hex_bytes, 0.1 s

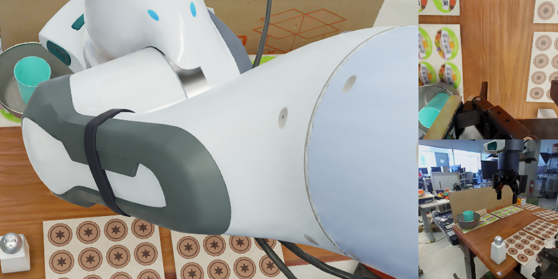R 25 718 348, 1 100 3, 20 3 -98, 74. Camera 861, 17 88 44, 98 -19 0

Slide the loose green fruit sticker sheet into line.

8617C47FE80B7FA7F926F
